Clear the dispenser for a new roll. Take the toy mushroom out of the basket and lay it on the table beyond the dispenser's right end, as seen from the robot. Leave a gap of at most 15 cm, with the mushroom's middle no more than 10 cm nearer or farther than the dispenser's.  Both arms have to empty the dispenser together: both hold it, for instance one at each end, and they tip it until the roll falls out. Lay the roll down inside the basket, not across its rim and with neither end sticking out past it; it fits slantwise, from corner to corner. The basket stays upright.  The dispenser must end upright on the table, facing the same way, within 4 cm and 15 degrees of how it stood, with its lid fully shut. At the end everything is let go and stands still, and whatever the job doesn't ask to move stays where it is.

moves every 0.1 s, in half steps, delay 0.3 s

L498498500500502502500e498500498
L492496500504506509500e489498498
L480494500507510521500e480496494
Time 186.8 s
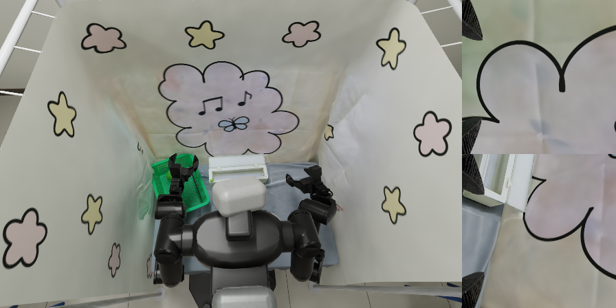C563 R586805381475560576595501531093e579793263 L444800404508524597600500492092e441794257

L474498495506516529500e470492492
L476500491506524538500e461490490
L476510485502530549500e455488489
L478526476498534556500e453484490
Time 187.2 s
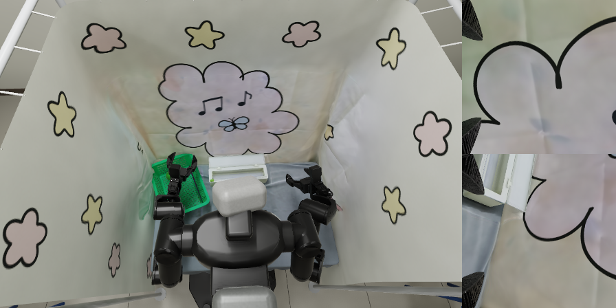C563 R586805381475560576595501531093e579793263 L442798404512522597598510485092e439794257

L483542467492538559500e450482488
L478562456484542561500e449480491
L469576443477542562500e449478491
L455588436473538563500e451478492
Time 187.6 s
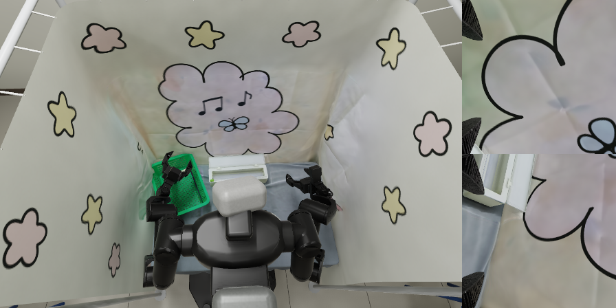C563 R586805381475560576595501531093e579793263 L439802400528530591578548460092e429791255

L448588429470534560500e456478493
L440584429468530552500e460480496
L437568438470524543500e467482499
L444550451477516534500e475486499
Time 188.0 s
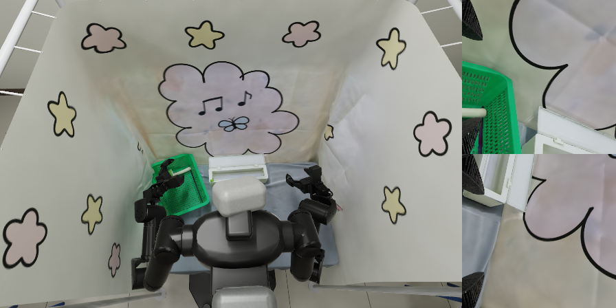C563 R586805381475560576595501531093e579793263 L434817388534556576542563435092e421787253

L465528469486508519500e485492499
L485510487493502508500e493496497
L495502497
hold
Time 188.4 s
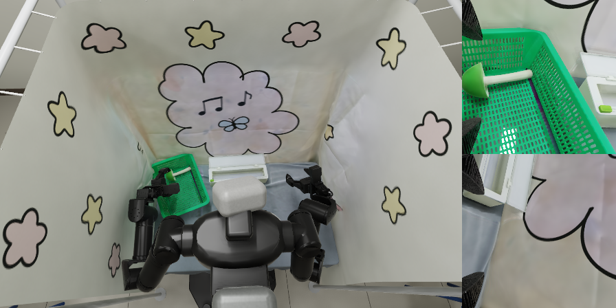C563 R586805381475560576595501531093e579793263 L423830376525578558512557418092e415784253

hold
hold
L511518512508490507460
L522536524517478513460
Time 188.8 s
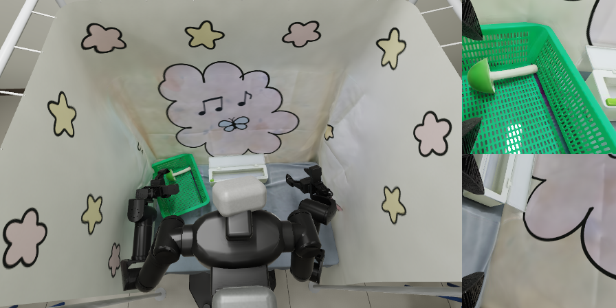C563 R586805381475560576595501531093e579793263 L422830376524579557512556418092e416784252

L544546523519476510461
L544546523517476511477
L534560544509486504492
L526576564e494522565
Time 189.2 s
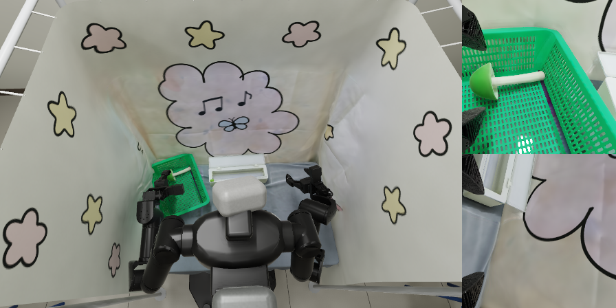C563 R586805381475560576595501531093e579793263 L422834380511575565516564425063e421787252

L506566566e473516571
L504554554
L504536536500500500460
L503522524500500500460
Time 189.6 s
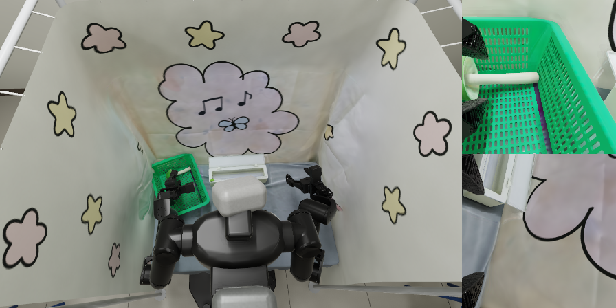C563 R586805381475560576595501531093e579793263 L427848391503571570520569430049e429792258

L504512511500500500460e491500514
L503504503500500500478e489498506
L502502500500502500491
L502500502500502500494
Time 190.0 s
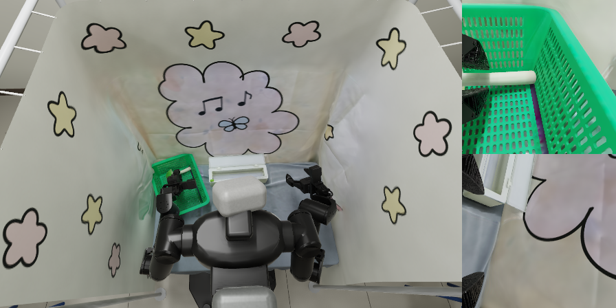C563 R586805381475560576595501531093e579793263 L427853396502571570520569430009e427793264

L500500502500500500494
L500500500500500500494
hold
R484498499499492496500 L501480494
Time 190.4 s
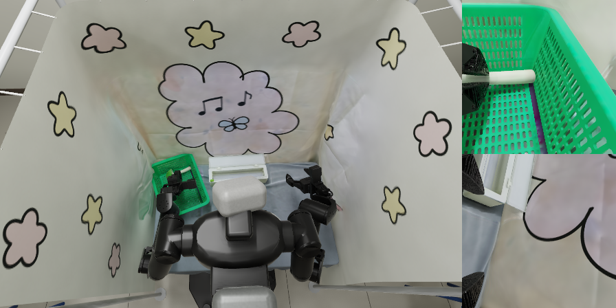C563 R586805381475560576595501531093e580793263 L428853396503571570519569430006e426793264

R469498499499482494500 L502458489
R444496498500468490492 L501422484
R430496497499460486492 L500400480
R421498495497456486489e581476517 L512382491503506497495
R421496497497456486492e582474529 L525376501505510495495
R425494496499456484491 L537378508509514494495
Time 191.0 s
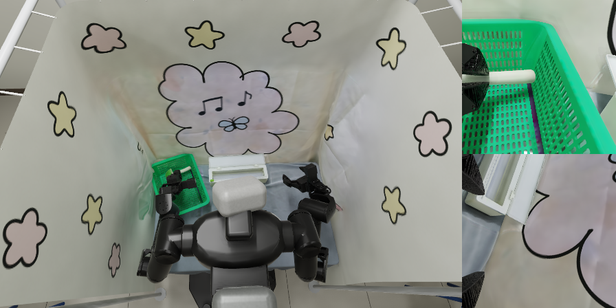C563 R576804381465562570587494549088e588790264 L429840392503572570519568429006e424792262

R421494497499454484493 L550384512509516494495
R422494499499456484491 L570414503509518494495
R422492499499456486493 L589436497510518492495
R420492499499456486491 L614474479506520489495
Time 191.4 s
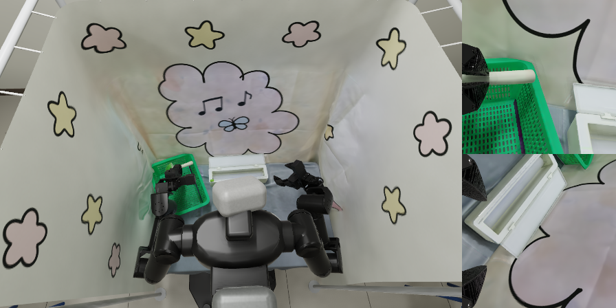C563 R562803380453567558570488571078e601786269 L435821392512570570517568429006e422791261

R422494499499456484494 L627492472506522489495
R424492498499454484491 L634502469506522490495
R424492500499454486493 L634504469506520490495
R425492502499456486491 L638502468506522489495e516502490
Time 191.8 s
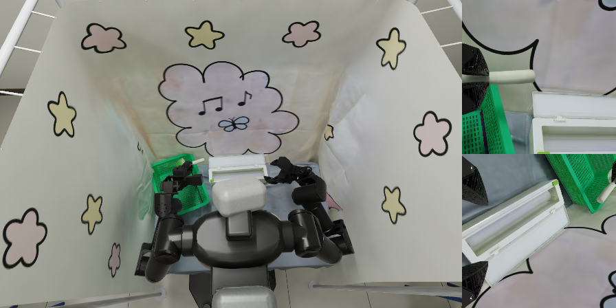C563 R547802379445573541543483589069e611781285 L454810391525565572512572431005e424791262

R424492500499456484493 L636502466506522489495e511502496
R428492499501458485491 L628504468506520490500
R433492502501460485494 L625504471506520490500
R500500500500500500500 L500500500500500500500
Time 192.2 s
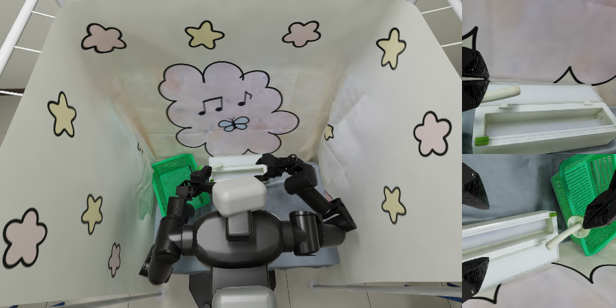C563 R529801378443580518507483598058e614774306 L483811384541558570506575434000e429793259

R500500500500500500500 L500500500500500500500
R498508490497494497500 L507496503
R488498501500494498500 L527502492
hold
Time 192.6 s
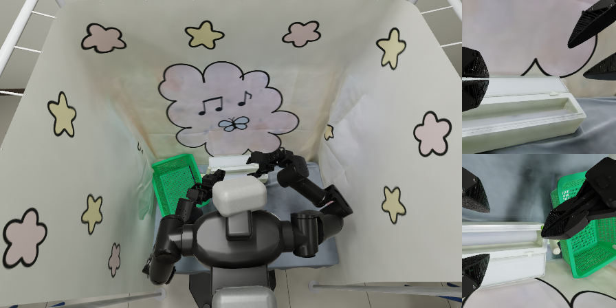C563 R524800378444582512495482598053e612771316 L494811382547556568504576435000e432793259

hold
hold
hold
L482498502492498500514
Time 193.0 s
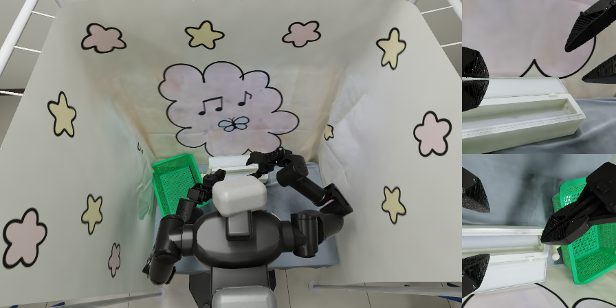C563 R523800378445583510492483598053e612771317 L496811381548555568504576435000e432793260

L466498503483496498509
L439490511472494496523
L421490513464492495517e471504564
L410484519465490497529e463502576
L412486517465492497521
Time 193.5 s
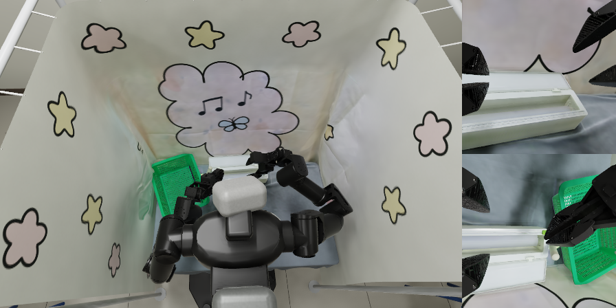C563 R523800378445583510492483598053e612771317 L491813380548564560506566425011e430794264

L412488517462492496530
L408490520463490498522
L410488519463490498531
L412490517460492496522e428458581
